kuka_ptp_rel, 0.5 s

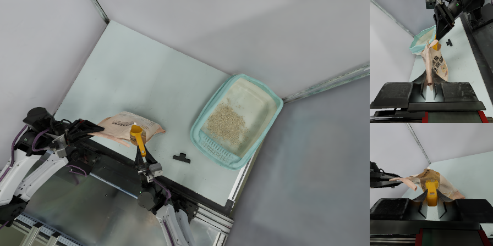R joints 66 63 15 54 32 24, 205 -26 220, 82 56 9, 54 -71 -46, 21. L joints 2 40 31 -16 78 65, 195 156 252, 23 -97 -8, -75 -12 -65, 11. Camera 313 -176 907, 11 4 -99, 44 -90 1

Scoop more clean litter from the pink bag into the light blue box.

R: PTP_REL {A1 -6.98, A2 -3.75, A3 0.98, A4 -5.50, A5 -13.07, A6 -3.25}
R: GRIP(0.0)
L: PTP_REL {A1 0.12, A2 1.94, A3 1.21, A4 -0.29, A5 0.23, A6 0.13}
L: GRIP(0.0)
